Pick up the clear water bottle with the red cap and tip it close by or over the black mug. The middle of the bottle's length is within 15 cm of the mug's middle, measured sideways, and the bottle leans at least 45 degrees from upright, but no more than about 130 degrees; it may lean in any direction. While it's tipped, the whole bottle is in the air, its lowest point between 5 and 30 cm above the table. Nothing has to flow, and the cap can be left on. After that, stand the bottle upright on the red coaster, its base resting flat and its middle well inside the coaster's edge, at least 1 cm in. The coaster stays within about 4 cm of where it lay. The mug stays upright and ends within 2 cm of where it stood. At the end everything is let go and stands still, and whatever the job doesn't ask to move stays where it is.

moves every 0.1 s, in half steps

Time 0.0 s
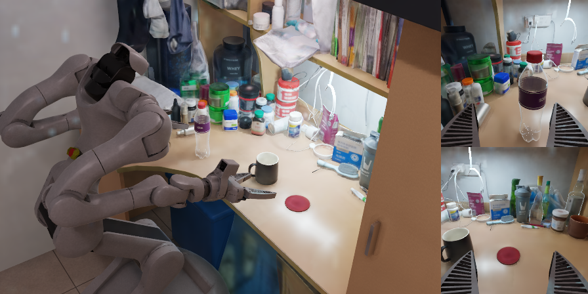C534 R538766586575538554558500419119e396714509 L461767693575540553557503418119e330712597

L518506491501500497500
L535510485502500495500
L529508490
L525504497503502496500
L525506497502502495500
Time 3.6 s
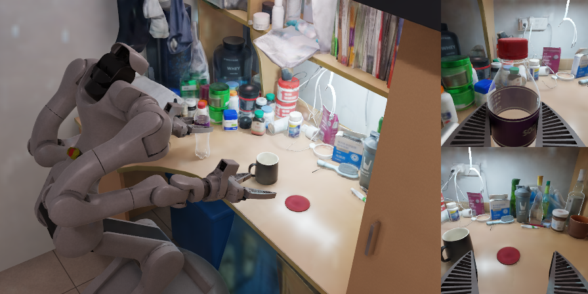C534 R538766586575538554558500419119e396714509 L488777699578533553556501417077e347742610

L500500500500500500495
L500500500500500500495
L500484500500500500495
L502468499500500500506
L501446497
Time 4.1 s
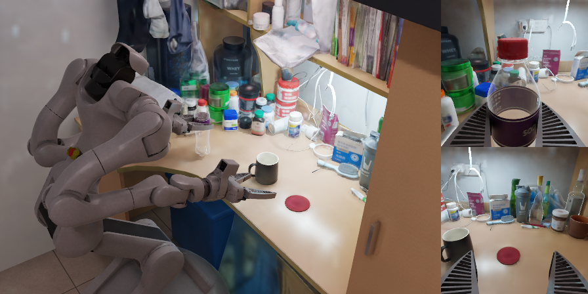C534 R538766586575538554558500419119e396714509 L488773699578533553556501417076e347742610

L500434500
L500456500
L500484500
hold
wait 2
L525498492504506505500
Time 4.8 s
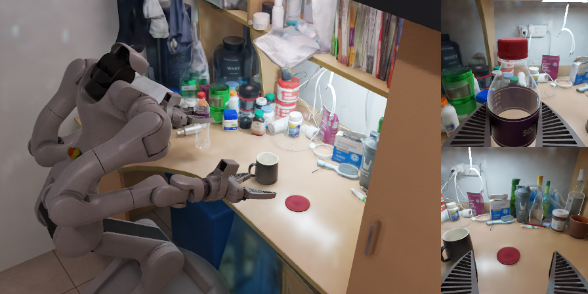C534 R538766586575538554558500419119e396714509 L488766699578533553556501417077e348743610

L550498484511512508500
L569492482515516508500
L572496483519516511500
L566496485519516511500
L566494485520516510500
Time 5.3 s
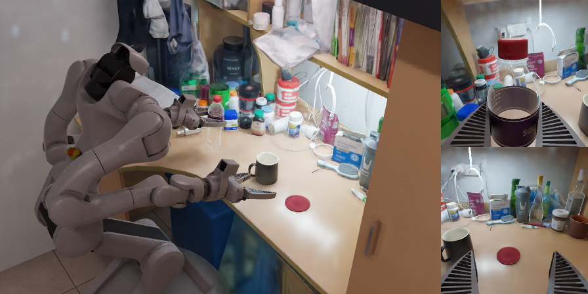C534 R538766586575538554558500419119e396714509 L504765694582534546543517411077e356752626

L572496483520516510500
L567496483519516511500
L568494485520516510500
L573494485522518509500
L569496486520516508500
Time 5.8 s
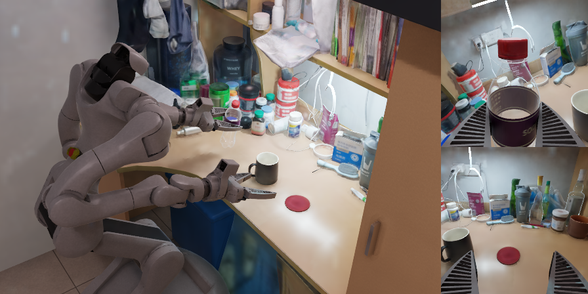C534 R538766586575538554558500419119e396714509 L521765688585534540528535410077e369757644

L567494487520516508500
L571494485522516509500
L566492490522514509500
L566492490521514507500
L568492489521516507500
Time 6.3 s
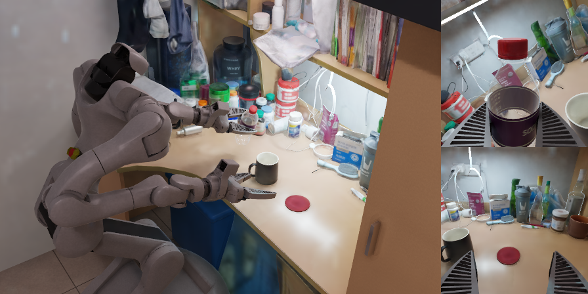C534 R538766586575538554558500419119e396714509 L538764682588534533512551415077e383757659

L564494491521514506500
L540492500512508503500
L533494499511508504500
L533496495511508504500
L532498498511506504500
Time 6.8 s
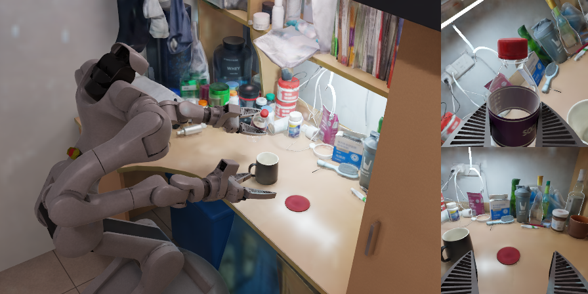C534 R538766586575538554558500419119e396714509 L548763680589534529503560420077e393755667

L527498500510504502500
L521498501507504501500
L516498501505504502500
L514496497505504502500
L513496500
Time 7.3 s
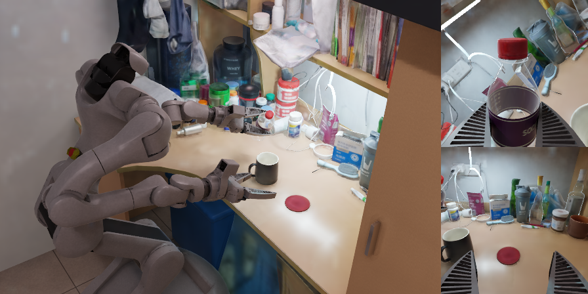C534 R538766586575538554558500419119e396714509 L553762679590534527499564423077e397754670

L512500503504502500500
L512502501
L513498498504504500500
L509496500526510507500
L504498500549516514500
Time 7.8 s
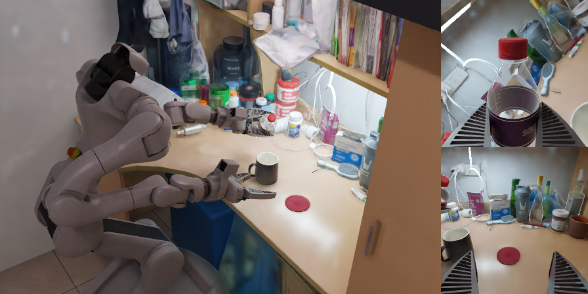C534 R538766586575538554558500419119e396714509 L555763676590534526492573432077e400751675

L502496513562518517500
L501492520563518516500
L502490521558516514500
L502492521551514513500
L503490521529508508500
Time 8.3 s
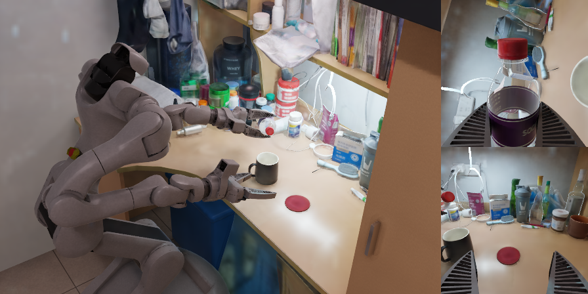C534 R538766586575538554558500419119e396714509 L555762677590534528474593473077e405738689

L503490516510502502500
L503494505
L503498501
L504498503
L504498503
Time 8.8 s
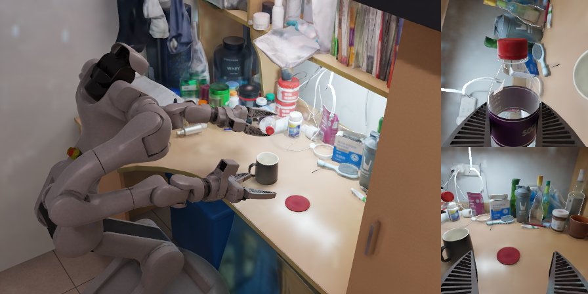C534 R538766586575538554558500419119e396714509 L555762678590533528473593475077e405737690

hold
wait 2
L500498500482494495500
L500498500463488489500
L496508493446482486500
L494516487439480485500
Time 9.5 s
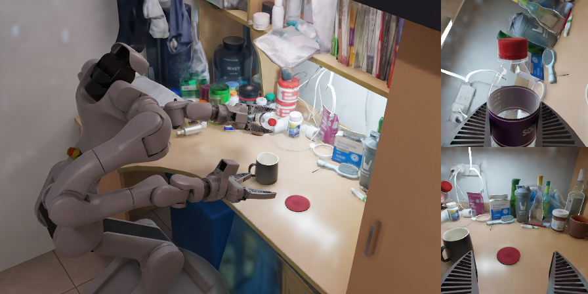C534 R538766586575538554558500419119e396714509 L556760680590532529485585450077e403743684

L495516485437480484500
L494516483439482485500
L498484474454492489500
L503454470468502493500
L514432455468504493500
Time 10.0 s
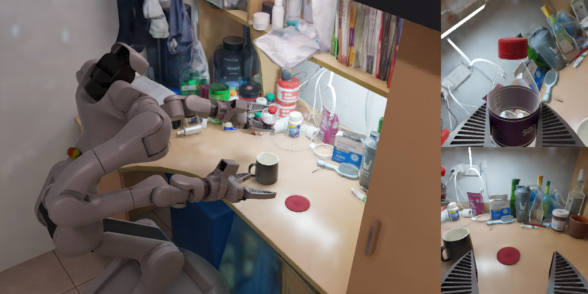C534 R538766586575538554558500419119e396714509 L556757678591534524498562421077e400753672

L524426439465504493500
L530442425468504493500
L529460428472504493500
L527476429476504496500
L527488431474504497500
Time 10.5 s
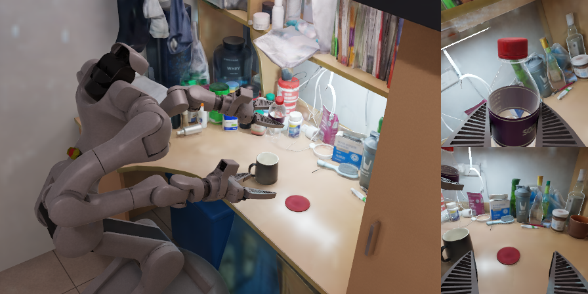C534 R538766586575538554558500419119e396714509 L563745661593533513499539408077e413756662

L529496428472504498500
L527500433475502499500e531514431
L526510430476502501500e526512425
L527516422473504500500
L527514427475504499500
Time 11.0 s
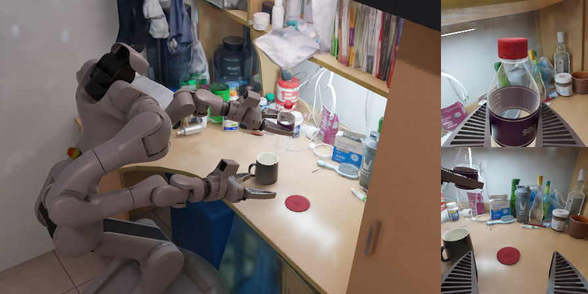C534 R538766586575538554558500419119e396714509 L570746646594534504497519402077e420758647

L526518430475504499500
L527524429473504500500
L525526432474504502500
L524530435483506502500
L525536437493510499500
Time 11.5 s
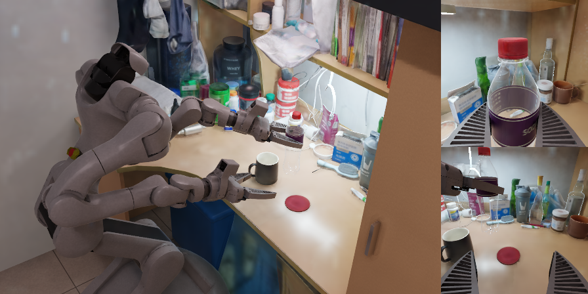C534 R538766586575538554558500419119e396714509 L576751632594534496495502400077e422759635

L523538438496510500500
L519548444498510501500e498500514
L518554447498512501500e496502524
L516556461501512502500
L510550471500510500500
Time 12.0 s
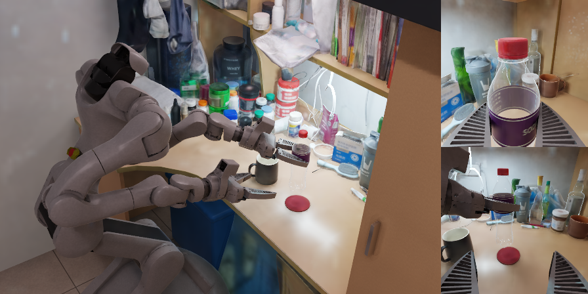C534 R538766586575538554558500419119e396714509 L581764619593534487486501401077e421759638

L505544478500508500500
L501542484500508500500
L500536487500506500500e494500523
L501530488498506501500e495500522
L501520493
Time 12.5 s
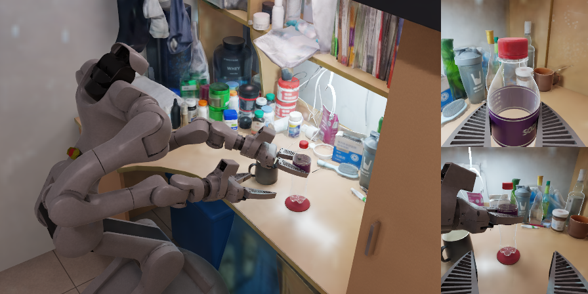C534 R538766586575538554558500419119e396714509 L582772616592534482481501402077e420759641

L499516494
L499514494
L499514494
L497514495
L497510495
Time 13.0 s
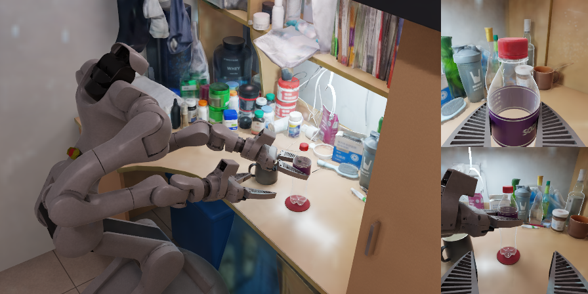C534 R538766586575538554558500419119e396714509 L583774616592534482481501402077e419759642

L497512495
L497514495e497500512
L497512495e497500512
L498504496
hold
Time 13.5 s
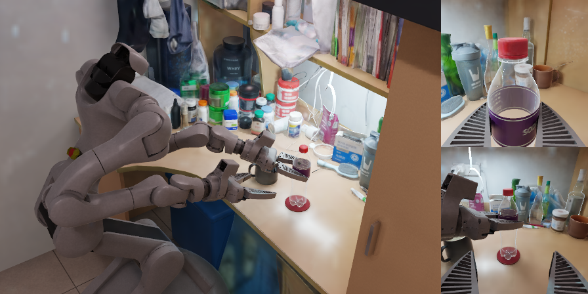C534 R538766586575538554558500419119e396714509 L582776616592533482480501402077e419759643

hold
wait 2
L499502498500500500540
L499502498500500500540
L499500498500500500528
L499500498500500500508
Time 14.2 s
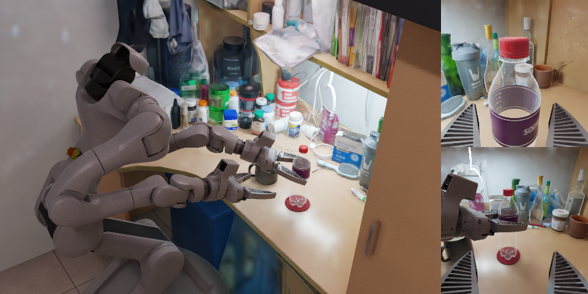C534 R538766586575538554558500419119e396714509 L582776616592534482480501402117e419760643

hold
hold
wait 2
L473494504
L444490509
L430484512
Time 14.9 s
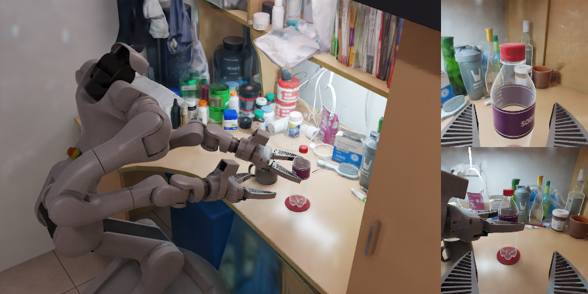C534 R538766586575538554558500419119e396714509 L576774616593533482480501402118e414761643

L435480514
L446478513
L466490508
L466468508
L461440510
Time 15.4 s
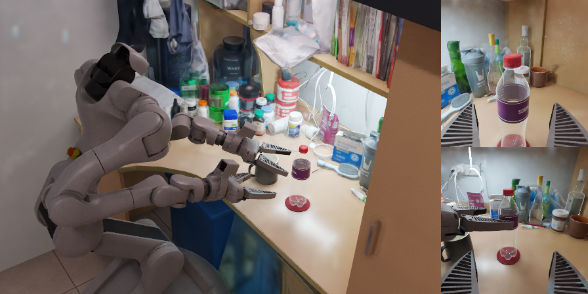C534 R538766586575538554558500419119e396714509 L565766618592533481480500402118e406762644

L474454510
L490488507
L498504505
L498502505
L498502505
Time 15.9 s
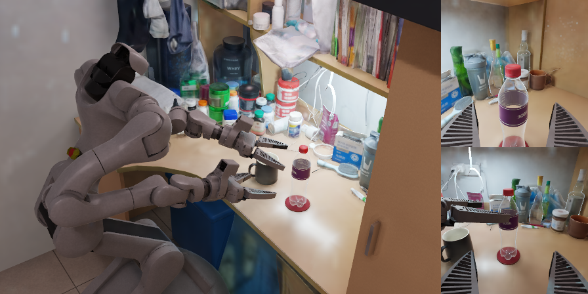C534 R538766586575538554558500419119e396714509 L563762619592533481480500402118e405762644

L498502505
hold
hold
hold
hold
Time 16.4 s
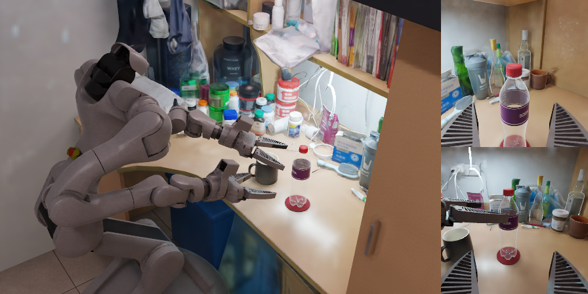C534 R538766586575538554558500419119e396714509 L563762619592533482480501402118e405762644

hold
hold
hold
hold
hold
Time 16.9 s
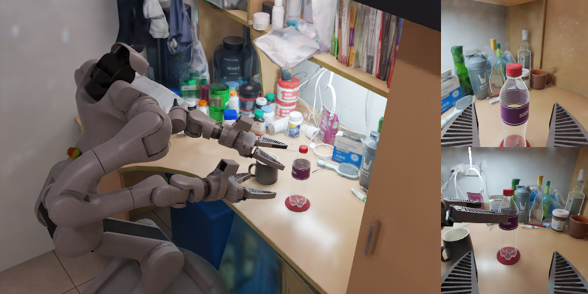C534 R538766586575538554558500419119e396714509 L562762619592534482480501402118e405762644

hold
hold
hold
hold
hold
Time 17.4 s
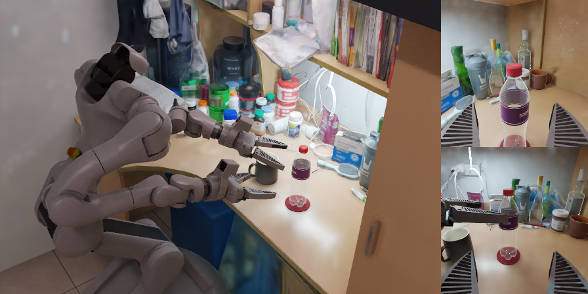C534 R538766586575538554558500419119e396714509 L562762619592534482480501402118e405762644

done
